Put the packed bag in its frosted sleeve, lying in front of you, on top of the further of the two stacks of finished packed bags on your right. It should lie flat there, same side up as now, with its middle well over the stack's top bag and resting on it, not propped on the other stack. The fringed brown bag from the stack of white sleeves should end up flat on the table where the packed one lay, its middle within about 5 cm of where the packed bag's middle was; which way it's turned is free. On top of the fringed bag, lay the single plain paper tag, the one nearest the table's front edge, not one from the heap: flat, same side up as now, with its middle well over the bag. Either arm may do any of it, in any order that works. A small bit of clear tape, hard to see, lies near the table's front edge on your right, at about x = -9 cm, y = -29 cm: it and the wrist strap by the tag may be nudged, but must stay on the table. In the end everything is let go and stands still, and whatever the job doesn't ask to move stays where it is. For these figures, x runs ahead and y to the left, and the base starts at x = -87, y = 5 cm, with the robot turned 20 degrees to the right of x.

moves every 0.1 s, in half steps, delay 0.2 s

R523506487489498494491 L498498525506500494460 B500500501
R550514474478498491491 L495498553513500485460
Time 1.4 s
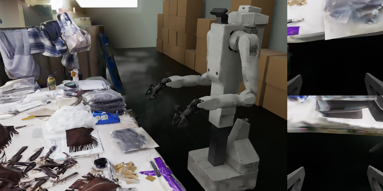C520 R510702796422561485470484594089e658673833 L556705655428561468471516594089e698673709 E500542

R567520467473498487495 L492494569518502485460
R574528465471498484500 L485490579519502487460
R570524466471498484500 L489492572517500487462
R566518471473500487500 L492494569518500485479
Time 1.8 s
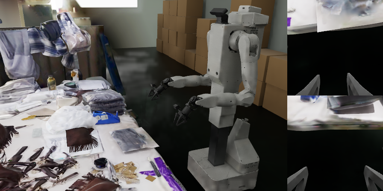C520 R518704791426562474467500594080e664674831 L557705663435571473472512595030e696673711 E500542

R541512484484500493500 L491494546511502491500e514472328
R544514481484500493500 L500498538512502483500e506460294
R553514473477498488500e539494504 L509498537512500477500e488450292
R563514468473498487500e544494506 L509500537511502478500e484450324
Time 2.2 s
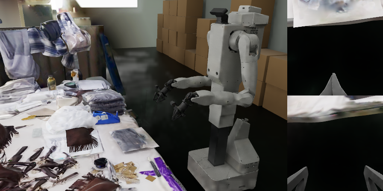C520 R529708785432563463466518592080e673673828 L554704676438576481474503596000e695673706 E500542

R566520471475498488500 L510504533508502482500e486454357
R568524472475498488500 L511504512504500487500e489460387
R567520467473498487500 L508500494501500492500e492466415
R565516469473498487500e545490510 L500494481
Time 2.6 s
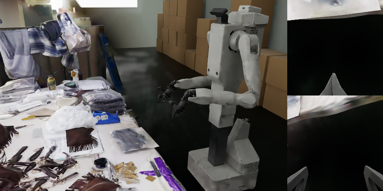C520 R540711779438560450466537587080e680672829 L555705682444582485474500597000e694668685 E500542

R564516472473500487500e539490521 L495492484
R564520477475498488500 L495498503e493484470
R565522475475498488500 L497500510e492480461
R565520469473498487500 L497496497
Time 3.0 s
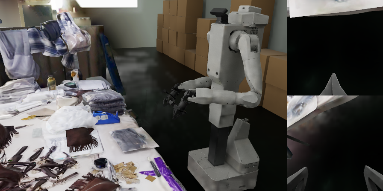C520 R552713772444554437469557576080e688670829 L556704679446583484474501596000e693664675 E500542

R567522467473498485500e535488516 L493490483
R567522469473498485500e532488525 L497500503
R567524476477496486500 L502508513e492476460
R562526483477500486500 L504504508e492472453
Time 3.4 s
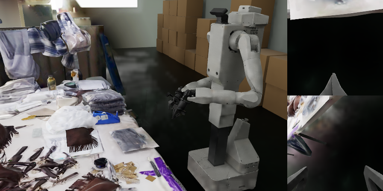C520 R564716764450544425473574562080e695668830 L555703679445582484474502596000e692662671 E500542

R564522472475500488500 L499494485
R565520469473498487500e524488516 L496490480
R566520467473498485500e518490523 L501502509
R565522475475496486500 L505510516e492478466
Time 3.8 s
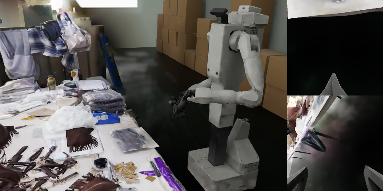C520 R574719760454536419478584549080e699667831 L555704679446582485474501597000e692659667 E500542

R561524482475498488500 L504508508e492476461
R564522472475498488500 L498494487
R566522467475498486500 L492486480
R560518469475498486500e511494504 L500502506
